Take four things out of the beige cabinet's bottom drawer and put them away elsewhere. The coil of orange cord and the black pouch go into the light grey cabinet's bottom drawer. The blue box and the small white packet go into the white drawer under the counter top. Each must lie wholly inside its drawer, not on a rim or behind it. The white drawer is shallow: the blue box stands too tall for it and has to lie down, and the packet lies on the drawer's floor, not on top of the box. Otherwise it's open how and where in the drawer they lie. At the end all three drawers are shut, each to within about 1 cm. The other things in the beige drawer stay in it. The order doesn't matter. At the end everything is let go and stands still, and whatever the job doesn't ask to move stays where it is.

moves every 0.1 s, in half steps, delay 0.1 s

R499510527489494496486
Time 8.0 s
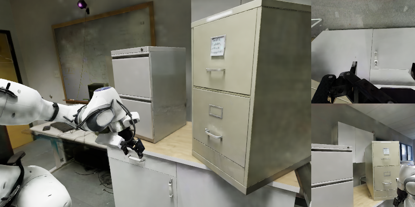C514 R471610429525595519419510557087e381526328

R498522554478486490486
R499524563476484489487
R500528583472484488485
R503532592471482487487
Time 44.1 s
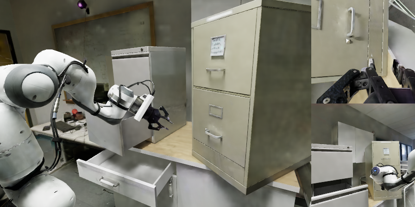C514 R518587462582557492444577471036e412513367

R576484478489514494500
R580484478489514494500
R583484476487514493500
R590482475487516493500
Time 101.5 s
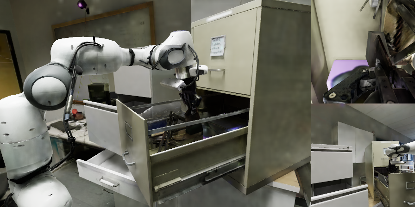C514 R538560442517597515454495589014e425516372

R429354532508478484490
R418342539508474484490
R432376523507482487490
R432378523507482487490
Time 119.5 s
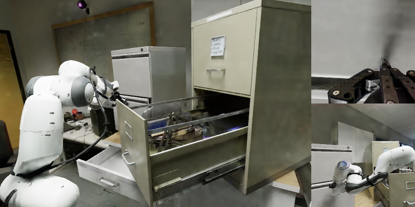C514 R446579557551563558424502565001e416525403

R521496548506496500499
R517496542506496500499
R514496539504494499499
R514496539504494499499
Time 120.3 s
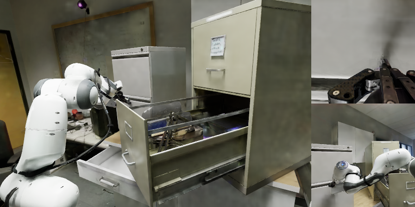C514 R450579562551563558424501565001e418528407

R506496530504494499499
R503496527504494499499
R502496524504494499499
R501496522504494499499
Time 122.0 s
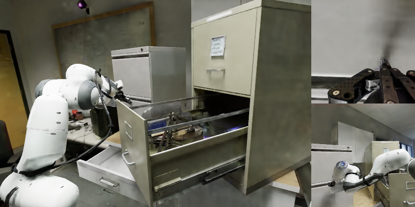C514 R450577563551562560423501564001e418527407

R463472406498506506505
R473474397497510509500
R497474390493516513505
R518474390491518514511
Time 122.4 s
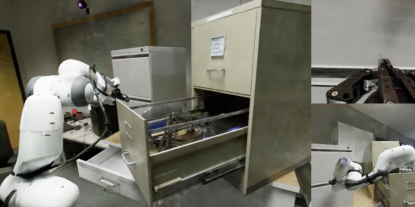C514 R447571555551563558425499566008e416523400

R533474389488520515509
R525484411488514511500
R523486411490512511507
R520488409491510514507
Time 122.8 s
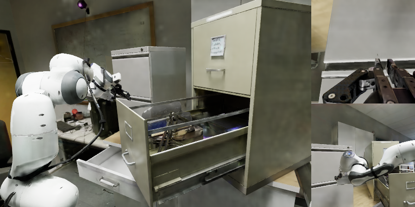C514 R453565544553568552432498573018e414519392

R525484401490512518505
R520488414491510514500
R520484409493508514500
R516486406494506517500
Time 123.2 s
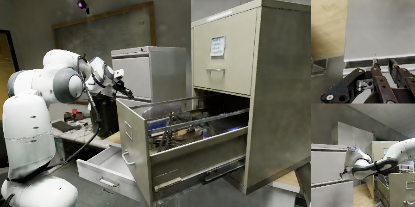C514 R459561535550573547436495576023e413517386

R520484397493506519500
R514490412495504515500
R514488407495504515506
R513490403496504518506
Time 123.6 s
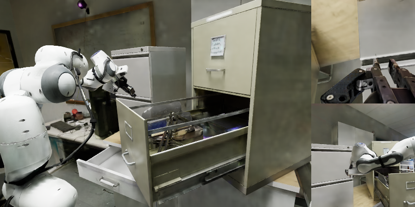C514 R464557525546577545438491578024e411515379

R516488395496504522500
R513492411496502518500
R511490409498502518500
R510490406497500520500
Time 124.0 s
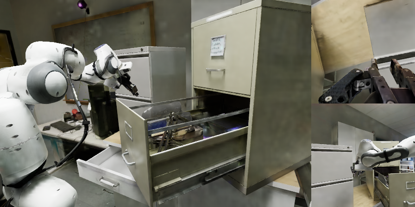C514 R468552515540581544440487579029e409514372

R513488398498500523500
R509492414498500518500
R510492412500500519500
R507494409499500521500
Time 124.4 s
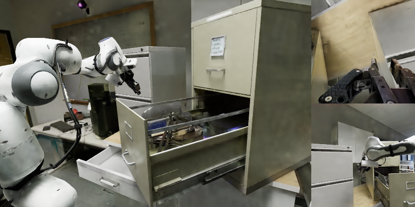C514 R472548504533584543442482579029e408513366

R512492400500500523500
R508496418500500519500
R509496416502500520500
R507498413501500522500
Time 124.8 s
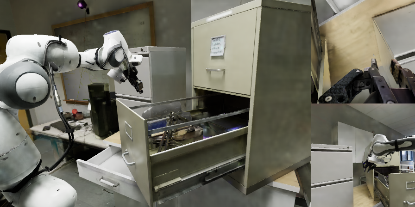C514 R477545493526586544444477580029e407513360

R513498405501500526500
R507500422501500522500
R510500419503500522500
R509504416503500522500
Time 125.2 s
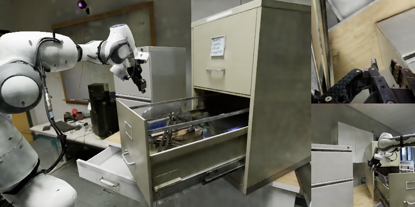C514 R481542482518588544447471580029e406513355

R514504407504500525500
R510506425503500520500
R510510423503498522500
R511516421505498523500
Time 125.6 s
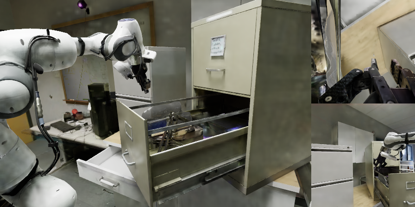C514 R486541471511589545450466579029e406514351

R518520415506498525500
R511518432505500521500
R512528430505500521500
R510538431506498524500
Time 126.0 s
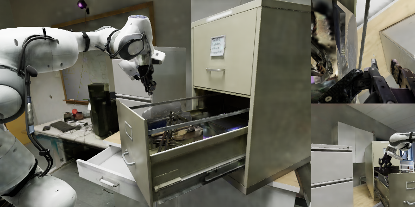C514 R491542461503588547453460579029e407514348

R515548422508498526500
R509540438507498522500
R502554446507498522500
R493568453508498524500
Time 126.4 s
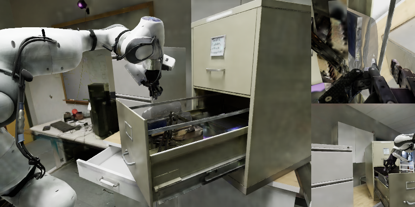C514 R496547451495587549456454577029e408515346

R489580454509496529500
R488568462506498524500
R478562477505498521500
R470556494504498518500
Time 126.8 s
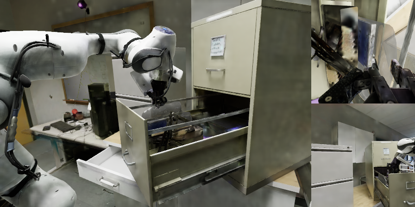C514 R497556445486585551460448576029e409515344

R464554504503498516500
R468550506504498514500
R473544505504498512500
R479538505504500512500
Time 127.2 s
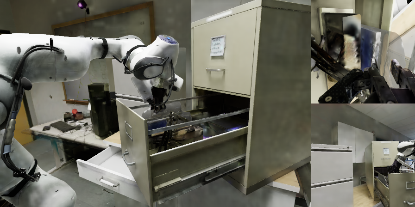C514 R494562446481584550462446575029e409515344

R482534504505500510500
R483532507503502510500
R485530507503502510500
R484530509504502508500
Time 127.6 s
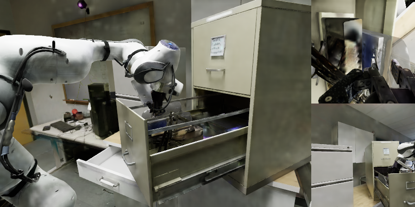C514 R493565445478584550463445575029e409515344

R488526509504502508500
R491522507504502506500
R493516508504502506500
R493514508505502504500
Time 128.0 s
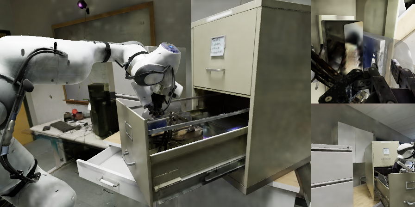C514 R492566445477583550463445575029e409515344

R493514508505502504500
R493514508503502503500
R492512506
R494508504
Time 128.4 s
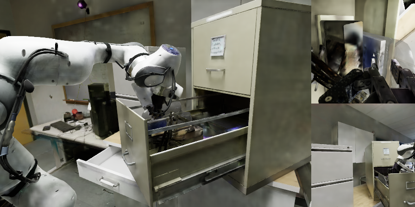C514 R492568446476583551464444574029e409515344

R495502502
R496498501
R496494499
R496494499
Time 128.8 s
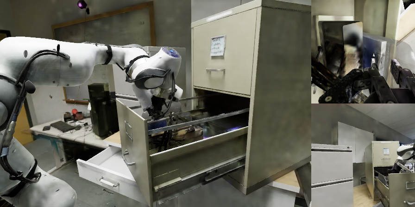C514 R492569447476582552464443574029e409515344

R496496499
hold
hold
hold
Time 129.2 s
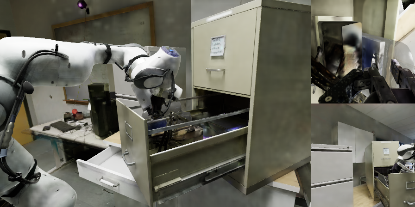C514 R491568446476582552464443574029e409515343

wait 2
R497508508
R495516515
R492524523
R489528526
R489528526
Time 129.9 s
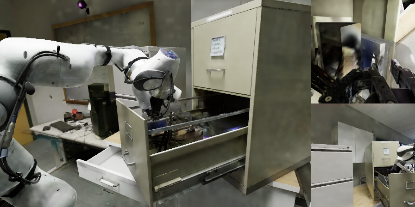C514 R490571449476582552464443574029e409515343

R491528526
R495526521
R496522518
R497524514
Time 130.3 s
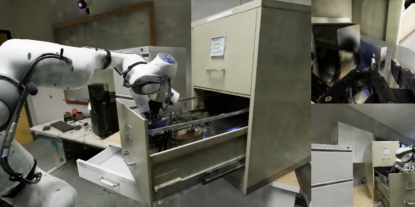C514 R489574450476582552464443574029e409515343

R497526514
R497520514
R497522514
R498522512
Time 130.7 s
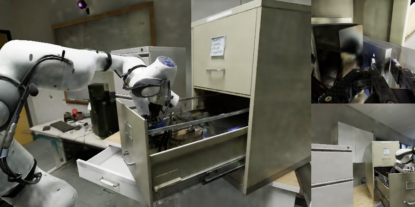C514 R489577451477582552465443575029e409515343

R498522512
R499522510
R499524508
R499524508
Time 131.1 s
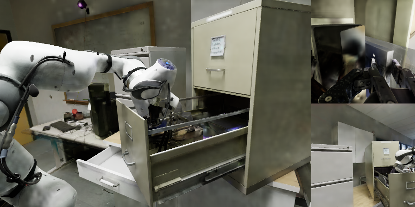C514 R489579451477582552466443575029e409515343

R500520506502496501470
R500516506502496501470
R502514507502496501473
R500514506500496500475
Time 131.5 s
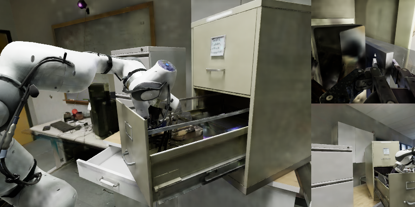C514 R489579451477582552466443575025e409515343

R500514506500496500475
R500514506500496500475
R500514506
R500514506
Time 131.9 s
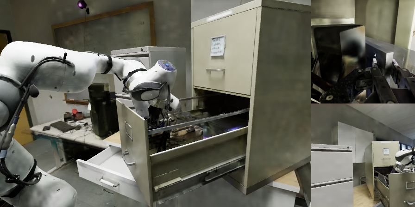C514 R489579451477582552466443575025e409515343

R500514506
R500514506
R500514506
R500514506
R502514507
R502514507
R500514506
R502514507
R502514507
R502514507
R502514507
R502514507
R502514507
R500514506
R500514506
R504508501485496495490
R505500498472496488490
R507488492460498481490
R508476490452498481490
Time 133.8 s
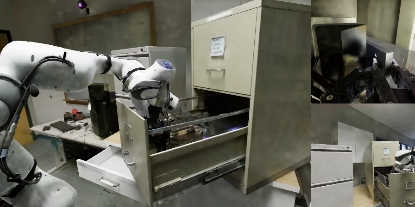C514 R489579450481586546462450578022e409515344

R507456492453500483478
R508436494457502485480
R510420497457502485481
R509410499457502483483
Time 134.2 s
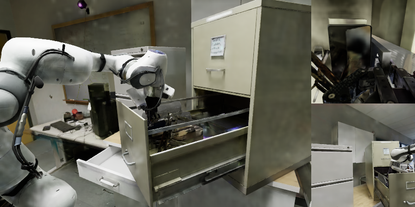C514 R489575448488596527458471586016e409514349

R508400496463504485483
R506396494469504487485
R502386488476504489485
R499378478482506491486
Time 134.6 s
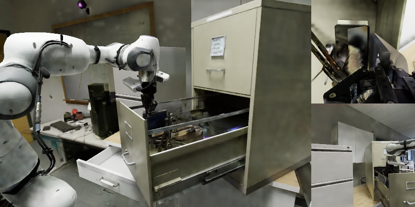C514 R487563448494599513455485588014e410514354

R496366475487506495490
R494356475491506497490
R497344478491506497490
R498338480492506497490
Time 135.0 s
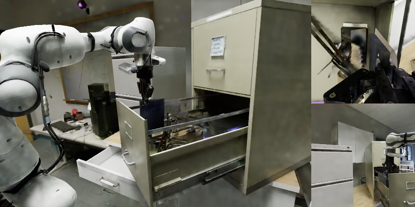C514 R485545445495599511455488588014e411513356

R504378489492508497490
R508422496492508497490
R508462501492508499490
R507482498493506502490
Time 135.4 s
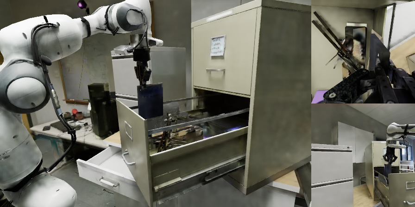C514 R485532444497599511455489588014e413513361

R506486496493506502490
R505484493496506501490
R505482491496506499490
R505484491
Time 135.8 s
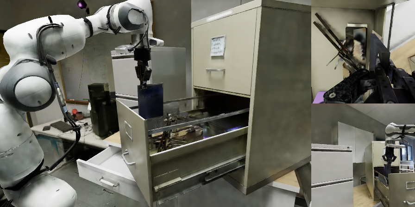C514 R485532445496600508456491589014e414513363

R505488491
R505496493
R504500495
R503504497
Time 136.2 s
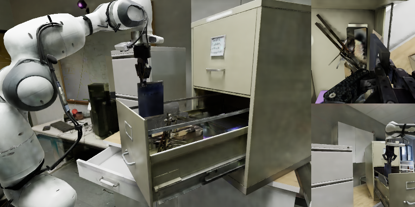C514 R485530444496600508457491590014e415513364

R503504499
hold
hold
hold
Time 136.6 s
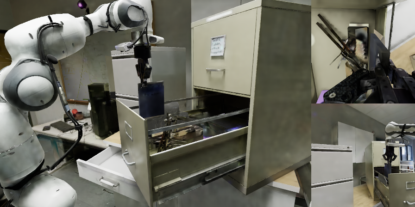C514 R486530444497600507457492590014e415513364

hold
R498460495503496484490
R497418490506494470490
R478386509510488459490
R459368532512484453490
R446400557511484464490
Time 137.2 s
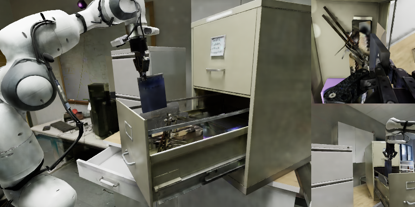C514 R484518444512599509454498589014e413513363

R443436577507486475490
R448468588503488484490
R470486572501492490490
R477502577497492490490
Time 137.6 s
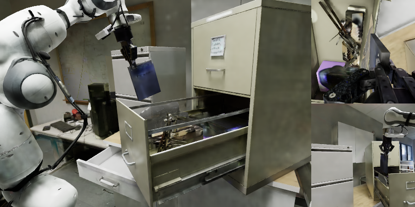C514 R474510453521597512447501585014e411513365

R477510581494492492490
R468516590493490489490
R474512573496492492490
R485530567493494489490
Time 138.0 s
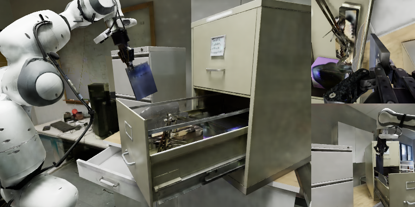C514 R469513463524597508444507583014e412514370

R498546561490494486490
R504562561485494482490
R502552549488496485490
R501564545488494487490
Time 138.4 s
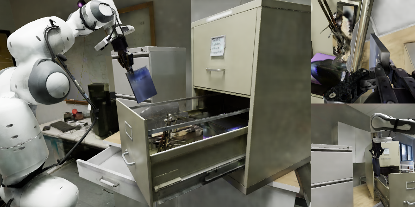C514 R469520470530595502443517581014e412514375

R503570539488494487490
R506580538484494486490
R502566530488494487490
R499570534487492489490
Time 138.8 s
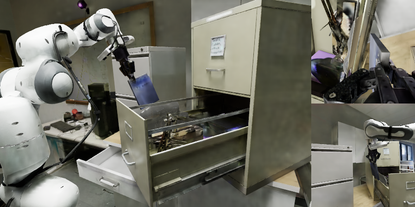C514 R470530475535593494443526578014e413515378

R495574537486492491490
R494582540484492490490
R494566534488492492490
R493570538488492492490
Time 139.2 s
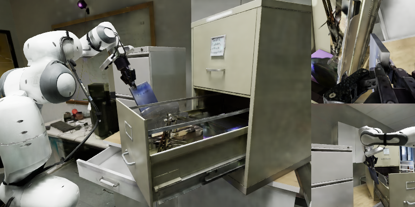C514 R470541479538591487442535574014e413516381

R490574539486490493490
R487582542483490494490
R490564535487492495490
R489570536487492493490
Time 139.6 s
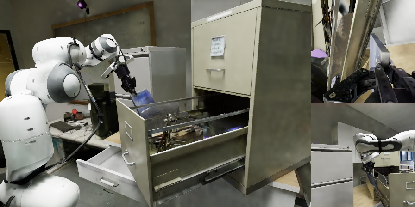C514 R469552484540589480440542568014e414517386

R488572534487492493490
R483582534486490493490
R486566529487492493490
R484572526488492492490
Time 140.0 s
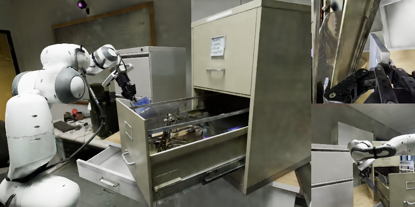C514 R468562488543587474439549563014e414519391

R483576524487492489490
R481586523487492489490
R483568517491492490490
R483574517489492490490
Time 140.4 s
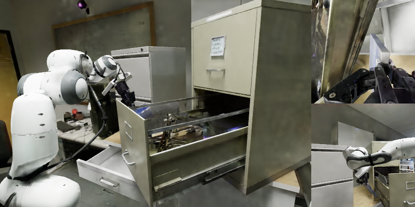C514 R465573491547583469440556557014e414521396

R482576515489492488490
R480586514486492486490
R483570513489494490490
R481574510489492488490
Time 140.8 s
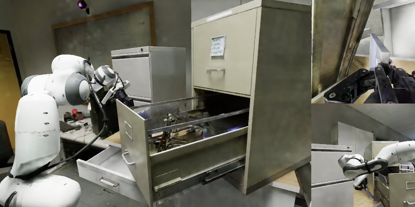C514 R463585493552578463442563552014e414523400

R481578510489492488490
R480586510488492485490
R483570507491494488490
R480574508489494488490
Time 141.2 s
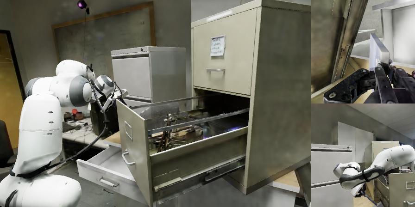C514 R461596494557572460445569546014e414526405

R481578506489492488490
R478586507488492485490
R481570506491492488490
R479574505489494488490
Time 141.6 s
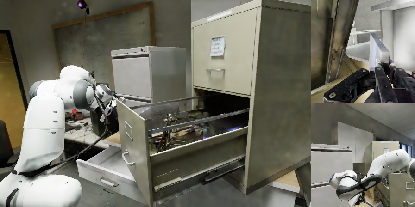C514 R459607495561566456448575541014e413529411

R480578503489494488490
R480582503488494485490
R483568500489494488490
R483562500489494488490
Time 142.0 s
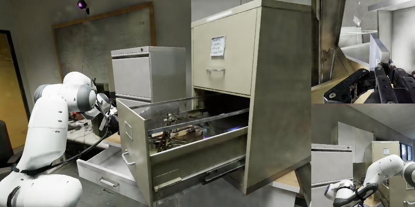C514 R457619495566560454452580535014e412534416

R485550499491494490490
R486540497493496491490
R488534498493496491490
R488526498494496492490
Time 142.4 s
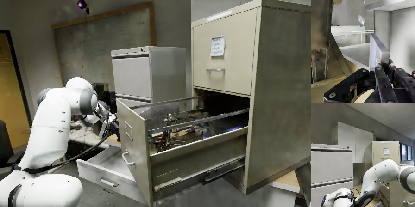C514 R455627496569555453455583531014e411538421

R490520499494498492490
R491516497496498494490
R492514497496498494490
R492512497496498494490
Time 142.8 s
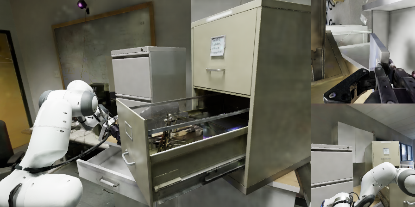C514 R454630496570553452456585529014e411540423

R492512497496498494490
R492508497496498494490
R494502498496500494490
R494496498
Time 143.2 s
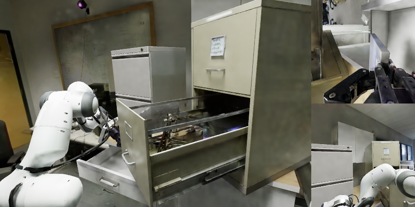C514 R454633495571552452457586528014e410541424

R496494499
R496492499
R496492499
R496494499
